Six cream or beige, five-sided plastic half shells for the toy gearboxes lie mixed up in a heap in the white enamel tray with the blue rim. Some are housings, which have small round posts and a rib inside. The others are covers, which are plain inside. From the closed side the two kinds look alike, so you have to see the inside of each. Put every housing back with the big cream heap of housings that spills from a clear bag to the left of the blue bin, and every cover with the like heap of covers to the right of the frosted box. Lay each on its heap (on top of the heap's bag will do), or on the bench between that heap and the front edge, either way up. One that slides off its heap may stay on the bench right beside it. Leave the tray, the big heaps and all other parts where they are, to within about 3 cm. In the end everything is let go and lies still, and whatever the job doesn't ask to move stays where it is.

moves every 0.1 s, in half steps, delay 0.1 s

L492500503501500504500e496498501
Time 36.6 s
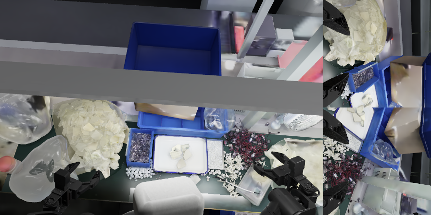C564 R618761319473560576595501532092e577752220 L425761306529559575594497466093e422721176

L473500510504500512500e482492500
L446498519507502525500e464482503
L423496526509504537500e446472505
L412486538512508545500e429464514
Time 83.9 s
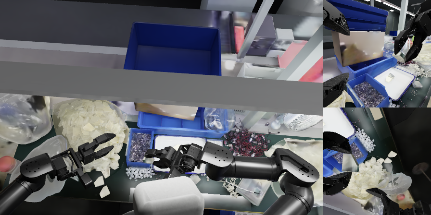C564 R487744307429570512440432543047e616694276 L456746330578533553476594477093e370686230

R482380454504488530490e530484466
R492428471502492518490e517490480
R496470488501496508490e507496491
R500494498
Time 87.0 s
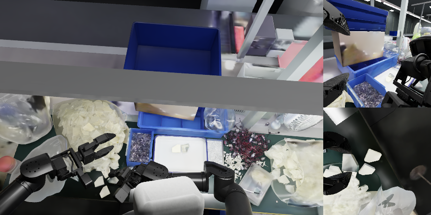C564 R443805296440580504436449557047e565735278 L456746330578533553476594477093e370686230

R500520498
R500516498
R500512498
R500508498500498500515
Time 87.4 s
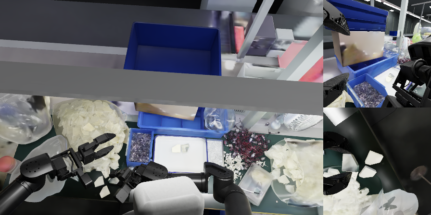C564 R443808295440580503436449557047e564736277 L456746330578533553476594477093e370686230

R500504498500498500515
R500502500500500500512
R500500500500500500505
hold
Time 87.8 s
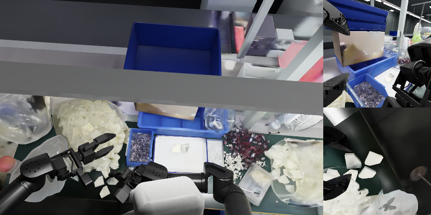C564 R443809295440580503435449557060e564736277 L456746330578533553476594477093e370686230

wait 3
R502492500
R504482499
R504474501
R505474505
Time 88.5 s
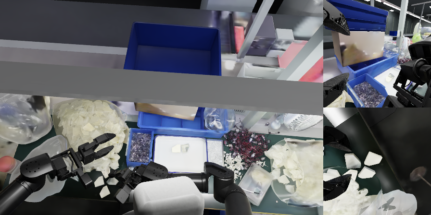C564 R443806295440580503435450557060e565736277 L456746330578533553476594477093e370686230

R504474503
R504474503
R503482504
R501492504e501506494
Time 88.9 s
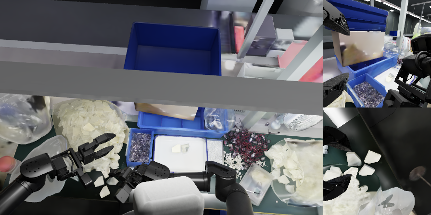C564 R444802295440580503435449557060e566735278 L456746330578533553476594477093e370686230

R503498504e501506492
hold
hold
hold
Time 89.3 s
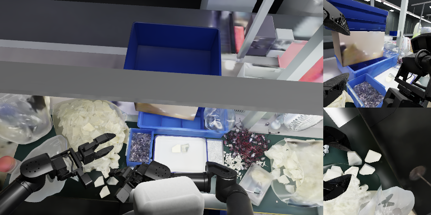C564 R444802295440580503435449557060e568735277 L456746330578533553476594477093e370686230

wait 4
R518494512499504496500e508498501
R568480543494512487500e537490503
R629454578489522479500e571478505
R670428594487530476500e593468504
R674412580487530478500e595462499
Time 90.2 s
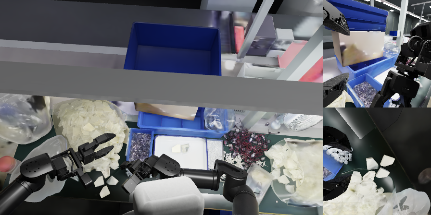C564 R469795307454588503437465569060e578732277 L456746330578533553476594477093e370686230

R649412555490526483500e580462497
R595436530494516489500e552474497
R536470511499506496500e520488499
R504492503
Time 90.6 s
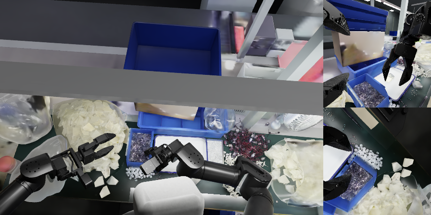C564 R490783314462592503444474578060e591727277 L456746330578533553476594477093e370686230

hold
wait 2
R518518516499506492500e497498504
R567558548496520472500e486494514
R626594580493536450500e473490524
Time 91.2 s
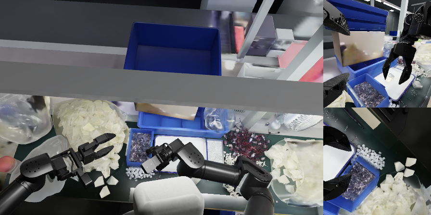C564 R496788318470595505447480582060e590726278 L456746330578533553476594477093e370686230

R668600593494548438500e466486531
R681578587498552438500e464482533
R659546570501546447500e467484529
R603518543501530466500e476488519
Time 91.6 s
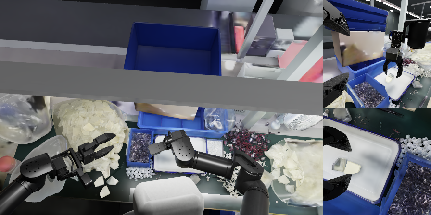C564 R531804335514599505475499597060e584724283 L456746330578533553476594477093e370686230

R539504517502512486500e489494510
R505500505
hold
hold
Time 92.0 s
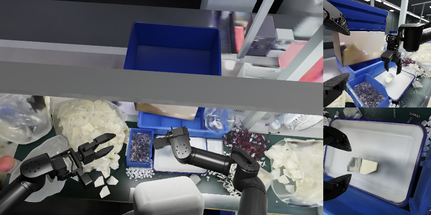C564 R536805337520598504480500598060e582723285 L456746330578533553476594477093e370686230

hold
R499510504
R497520508
R498526502
R502526500498502500500
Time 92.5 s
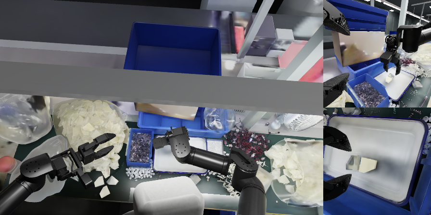C564 R536807339521598505480499598060e581723285 L456746330578533553476594477093e370686230

R504526499e496500503
R504524497e496498503
R504512499
R502510500
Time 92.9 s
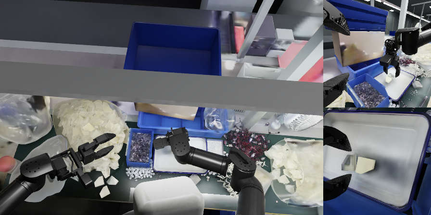C564 R537811339521598504481500598060e580724285 L456746330578533553476594477093e370686230

R502514500
R501510496498500500474
R499504496498500500474
R498502498500500500480
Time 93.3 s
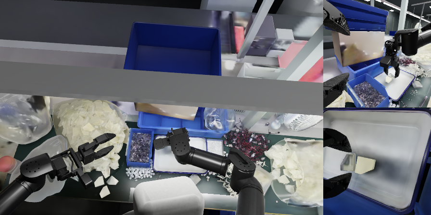C564 R537813339521598504481500598046e580724285 L456746330578533553476594477093e370686230

R498502498500500502489
R500502498500500502489
R499502496498500500489
R500490498
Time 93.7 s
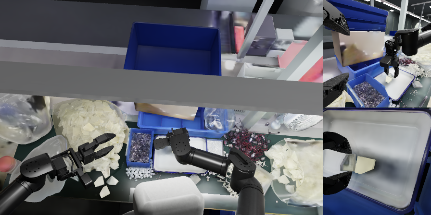C564 R537813339520598505481499598046e580724285 L456746330578533553476594477093e370686230

R500478498
R499468504
R501468504
R501470504
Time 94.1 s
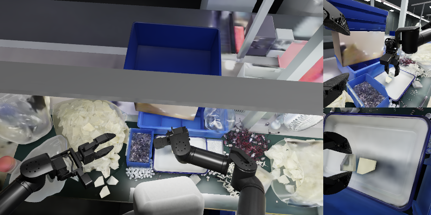C564 R537808338520598503481501598046e581722286 L456746330578533553476594477093e370686230

R503470504e510472515
R501480504e508478513
R503490508
hold
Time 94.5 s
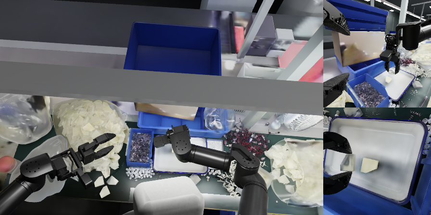C564 R537805338520598503481500598046e583719287 L456746330578533553476594477093e370686230

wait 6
R505498495498502502490e508502497
R522498483495504507490e530504484
R546496468489508512490e558508468
R570490452486510514490e580508451
